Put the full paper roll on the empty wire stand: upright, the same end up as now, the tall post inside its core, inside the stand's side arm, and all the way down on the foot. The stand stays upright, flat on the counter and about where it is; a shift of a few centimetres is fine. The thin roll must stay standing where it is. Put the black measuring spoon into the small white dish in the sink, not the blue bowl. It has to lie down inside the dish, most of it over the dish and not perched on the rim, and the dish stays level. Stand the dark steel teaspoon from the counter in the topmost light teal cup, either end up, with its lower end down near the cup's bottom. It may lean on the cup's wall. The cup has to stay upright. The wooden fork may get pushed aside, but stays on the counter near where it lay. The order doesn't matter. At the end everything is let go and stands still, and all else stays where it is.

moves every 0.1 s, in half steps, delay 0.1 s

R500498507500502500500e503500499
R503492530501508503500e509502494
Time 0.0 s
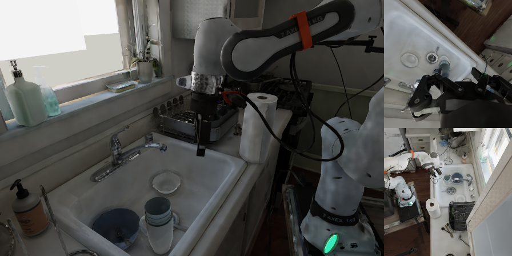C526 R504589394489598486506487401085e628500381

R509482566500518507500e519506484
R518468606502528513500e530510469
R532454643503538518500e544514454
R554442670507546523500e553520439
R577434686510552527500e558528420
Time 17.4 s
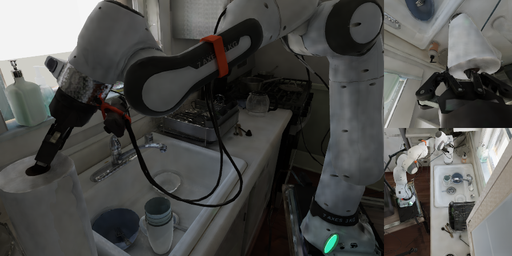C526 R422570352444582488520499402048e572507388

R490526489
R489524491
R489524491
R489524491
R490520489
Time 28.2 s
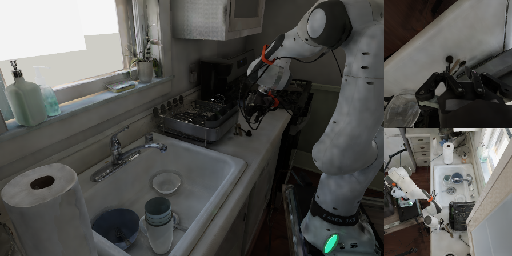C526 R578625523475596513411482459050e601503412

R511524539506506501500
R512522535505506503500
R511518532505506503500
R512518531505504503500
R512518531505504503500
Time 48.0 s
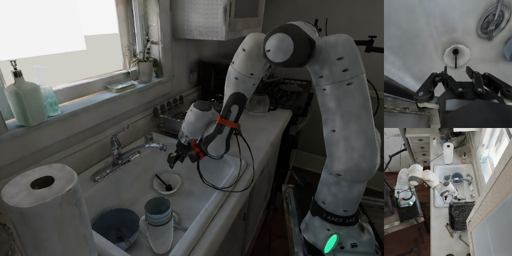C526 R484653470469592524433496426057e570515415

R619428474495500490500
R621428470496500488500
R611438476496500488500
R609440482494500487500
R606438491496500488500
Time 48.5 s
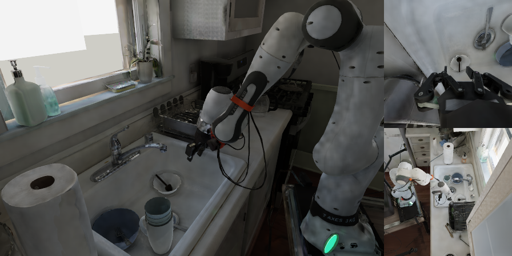C526 R504641465473595518430494428057e588504406

R584448497498500492500
R580450504498500492500
R583454510497500493500
R589454519497502493500
R575460519
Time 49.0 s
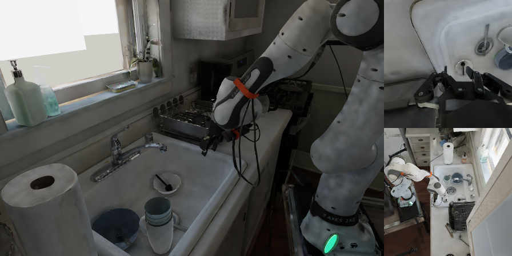C526 R520634465478596515429495430057e595499392

R574462528504502500500
R574464536510502503500
R582464542512502507500
R567468536512502507500
R563472543514502508500
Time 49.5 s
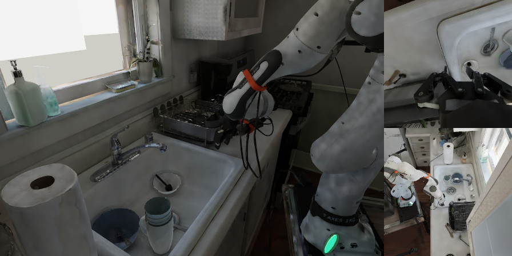C526 R535630471478596518427496432057e600498384

R559474550515500509500
R563476559517500510500
R549480551514500508500
R548484557515502507500
R546486563515502507500
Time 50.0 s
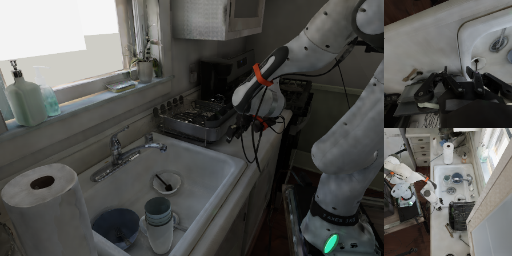C526 R547627480473593526425497434057e604498383

R550488572515502509500
R542492563512500507500
R542496570513500506500
R540496580513500506500
R545494592515502507500
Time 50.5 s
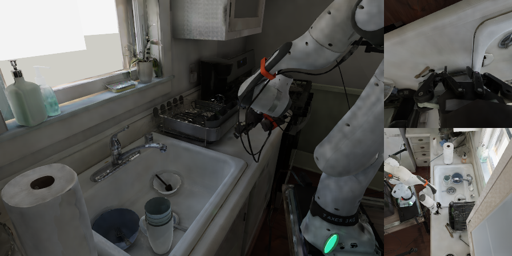C526 R558626488469589533423497436057e607498386

R535494584513500506500
R538498591514502504500
R536502594516502505500
R537504597516502505500
R533506592514500504500
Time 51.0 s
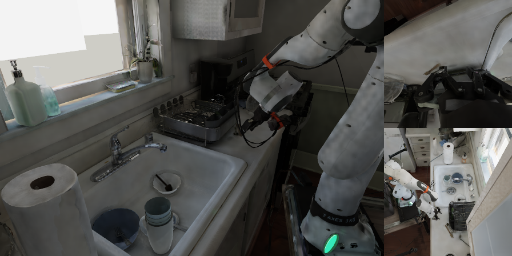C526 R566626499465585540422497438057e607498393

R516512586512500503500
R503518576511500502500
R494520569509498501500
R491520562509498501500
R494518557507498500500
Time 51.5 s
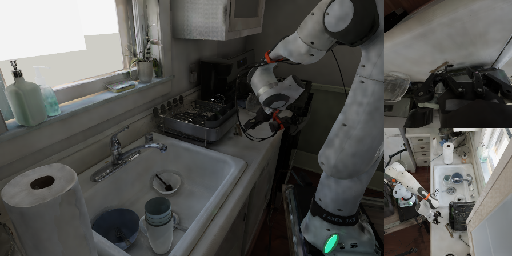C526 R570629508463582545421498439057e602500401

R496514553507500500500
R498510553507500500500
R500508551506500501500
R501508549508498502500
R501506545506498501500
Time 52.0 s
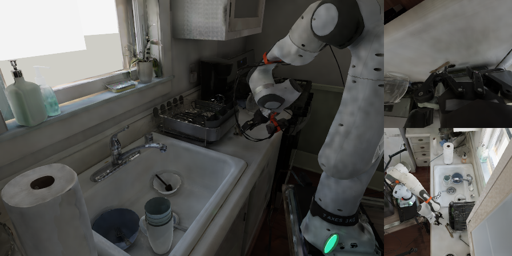C526 R568632512463580547420498439057e599502406

R504502540507498500500
R504500535
R504496533
R505496531
R505496531
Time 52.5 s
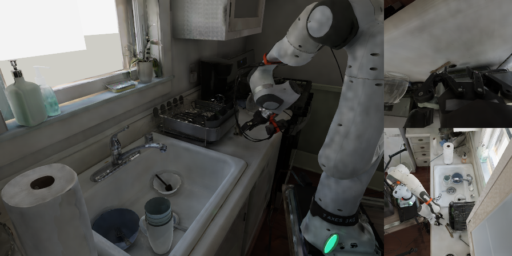C526 R568633513462580547421499439057e597502408

R505498526
R505500519
R502502508
hold
hold
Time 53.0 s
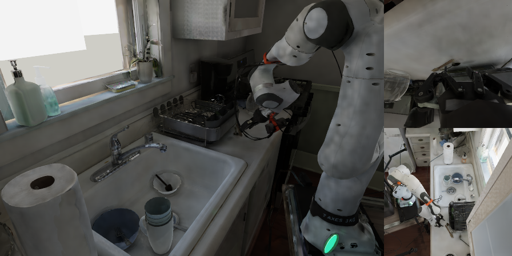C526 R569633517462579549421500439057e597503410

R498498496
R498498496
R498498496
R498498496
R498498496
R498498496
R498498496
R498498496
R498498496
R498498496
R498498496
R499498497
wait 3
R485514510502500497500
R471528520503500495500
R465540530504500493500
R467548539503500490500
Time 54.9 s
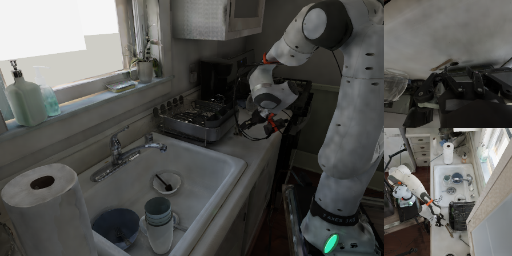C526 R566633517461578550421500439057e595504411

R475550541503502488500
R488542535500502488500
R494538534499502490500
R498532531501502491500
R499530529500504493500
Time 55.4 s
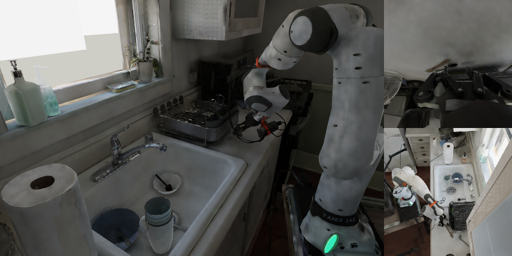C526 R561638520463578550422503438057e590507416

R497530528500504493500
R497530528500502493500
R495530527500502493500
R497528524500502493500
R501526522500502493500
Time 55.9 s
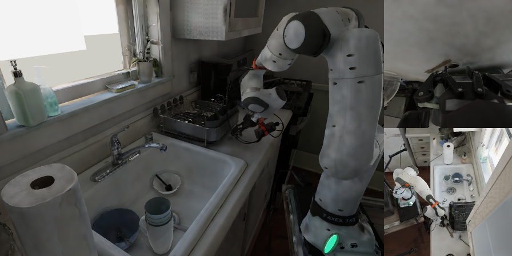C526 R559641523463578551421503438057e587509418

R503522518
R504518516
R505516515
R506514513
R505514510
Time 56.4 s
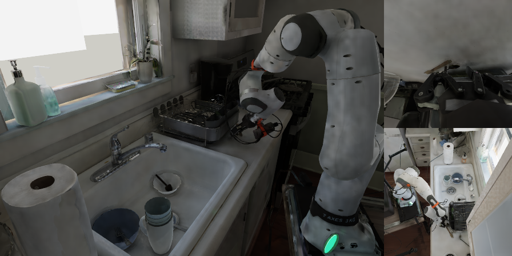C526 R559642524464578551421504438057e586510420

R505512508
R501506505
hold
hold
hold
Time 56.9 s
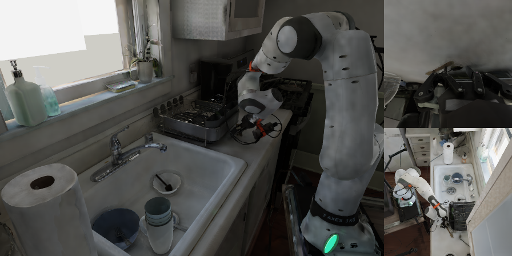C526 R559644526466579551421506439057e585511422

hold
hold
R502500497499500502460
R502500497499500502460
R502500497499500502460
R503502495499500502460
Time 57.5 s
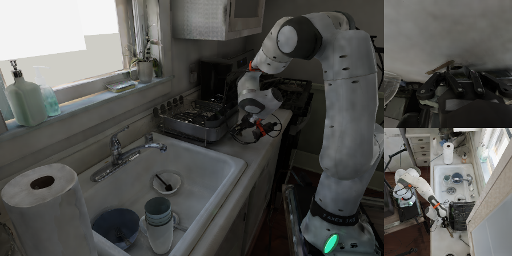C526 R559643526466579551421506439040e585511421

R503504495499500502465
R504504493499500502468
R504504493499500502468
R504504493499500502468
R504504493
R504504493
R504504493
R504504493
R504504493
R504504493
R504504493
R504504493
R504504493
R504504493
R504504493
R504504493
R520476479
R536450463
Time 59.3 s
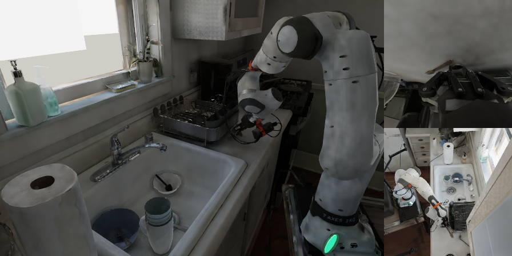C526 R559643526466579551421506439032e585511421

R535428430493500503490
R523408404490498508490
R495410392488498512490
R474422384486498515490
R464438385485498514490
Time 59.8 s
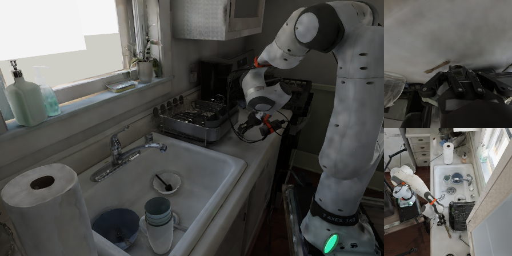C526 R564636515465582546421501439032e593505412

R470454410488498512490
R469462411488498509490
R468464413488498509490
R464464406485498510490
R468464422489498510490
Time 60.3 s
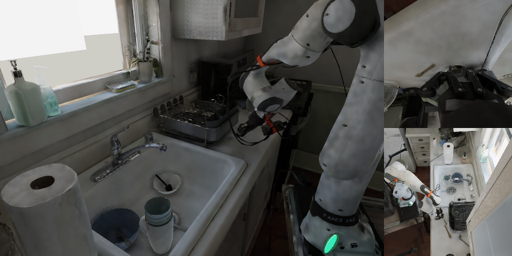C526 R559632498460584538421490439032e601500399

R465462418488498512490
R464462413488498512490
R457462404485498514490
R463464419488498512490
R461462418487498513490
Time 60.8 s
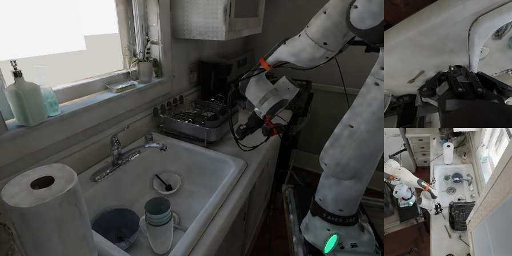C526 R554629484457585530422481441032e608498389

R458462414487498513490
R454462407485498514490
R462466423488498512490
R460466422488498512490
R457466420486498512490
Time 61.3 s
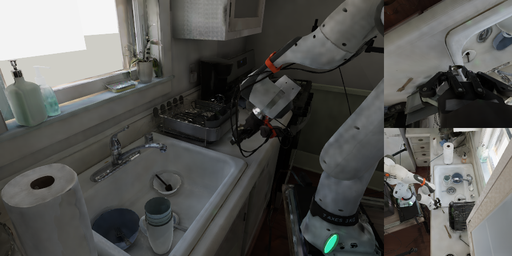C526 R547626470452585523423472443032e614498379

R449466413483498513490
R459468429487498511490
R455466428486498508490
R449466425484500507490
R441466415481502505490
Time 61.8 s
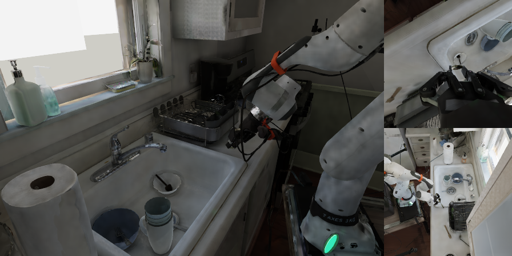C526 R539623458448584514425463446032e618499371

R451470431486500503490e520514444
R449472430486502501490e513514447
R446472430484504500490
R441470427480504498490
R455472443485504498490
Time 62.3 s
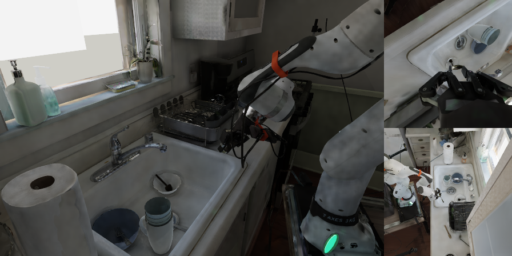C526 R529621445447585506424456451032e620501365

R449470446483504497490
R438468444482504499490
R426466437479504497490
R435468449483504497490
R432470447483504497490
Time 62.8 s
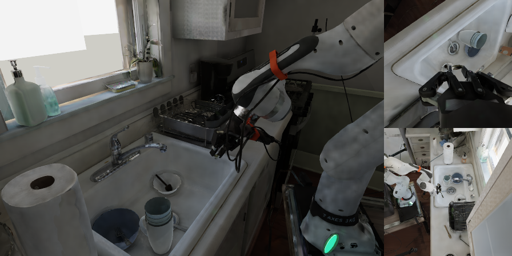C526 R521618434449586499422453459032e619502362

R426472444481504496490
R418474439479504497490
R428478449481502496490
R426480448481502496490
R423480446480502495490
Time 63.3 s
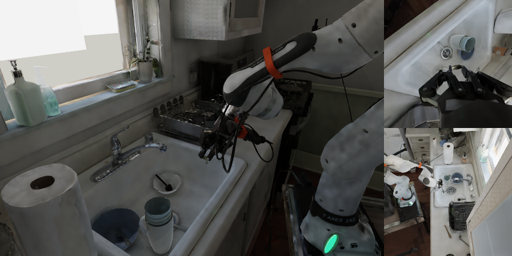C526 R510615425450586492420450466032e617501362

R413476438478504494490
R426478448480502495490
R424478447480502495490
R422478444478502494490
R414476437478504494490
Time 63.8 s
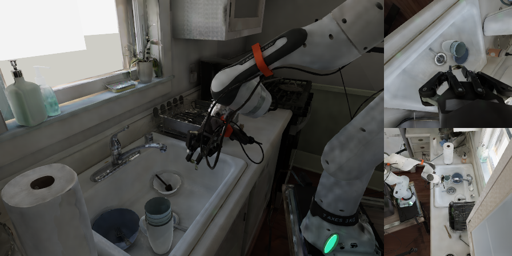C526 R499612416451586484419448473032e613500366

R427480447483502494490
R425480446480502495490
R422480444478502494490
R413478438476504493490
R426480448480502495490
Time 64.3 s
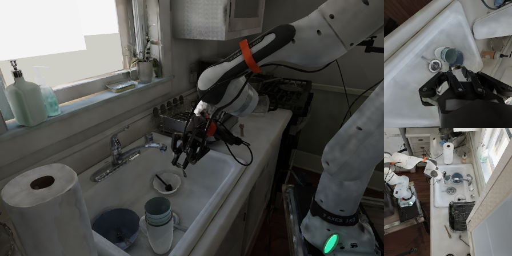C526 R487610406452584476417448481032e607499370

R423490446480502495490
R423500446478502494490
R421506445478504494490
R429504455480504495490
R436510463483504497490
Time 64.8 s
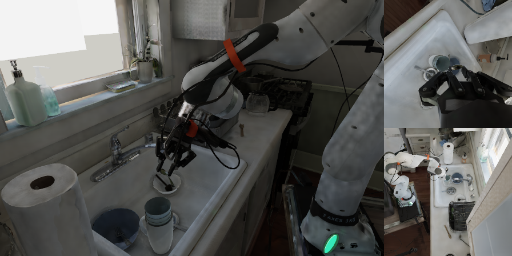C526 R476610397454582467415448489032e599499377

R441512474486504496490
R448514478488504497490
R452510478489504498490
R458508481491502499490
R459502482493502500490
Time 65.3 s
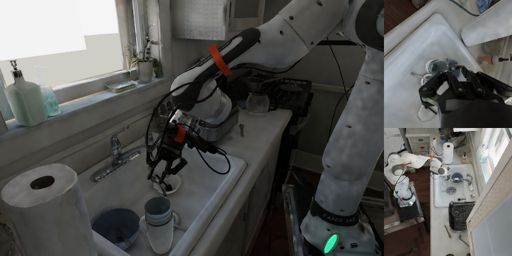C526 R470615393456581461414450494032e592500384

R462500482493504500490
R464498483493504500490
R464498483493504500490
R467496485495504501490
R471494487
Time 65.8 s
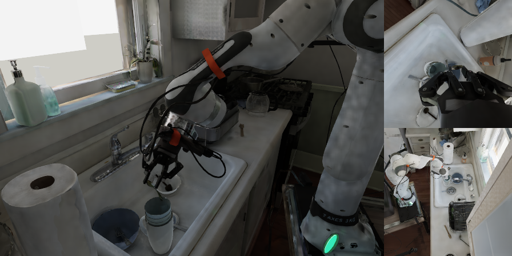C526 R467617392456580459413450496032e588501387

R476490490
R478488489
R478486489
R480484490
R482486491
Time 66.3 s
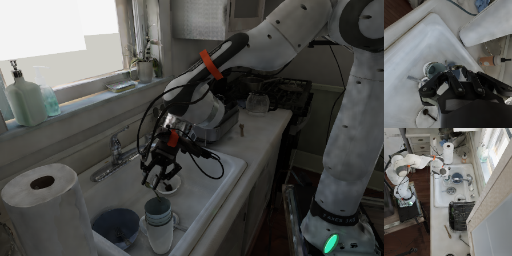C526 R465617391456580459413450497032e587501389

R489492496
R494498499
hold
hold
hold
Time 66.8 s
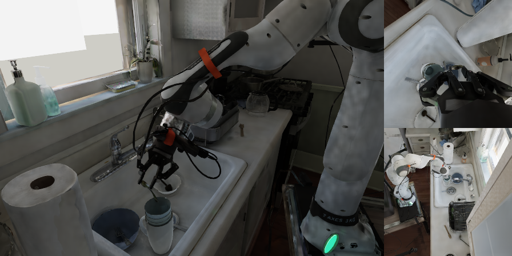C526 R463616390455579459414449498032e586501389

hold
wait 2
R506528506
R510558511
R511556509
R515576509
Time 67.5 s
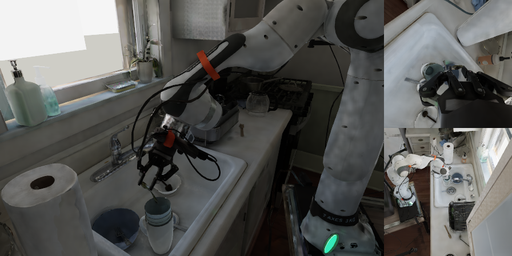C526 R463619391454579459414449500032e585502390

R517580510
R515568509
R516564508
R514558508
R512550507
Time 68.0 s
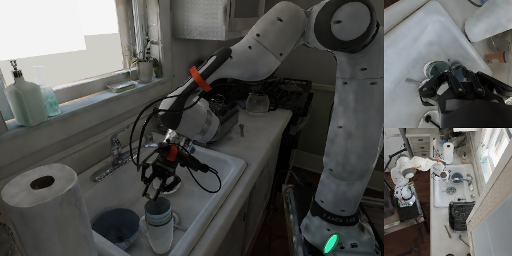C526 R465631393455579458413450500032e578505396

R510544506
R507538504
R504530505
R501524503
R499522502
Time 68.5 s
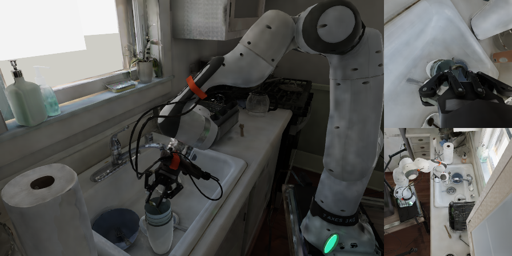C526 R467639393455579459413451500032e575507400

R497520501
R497522501
R497516501
R497512501
R497506501
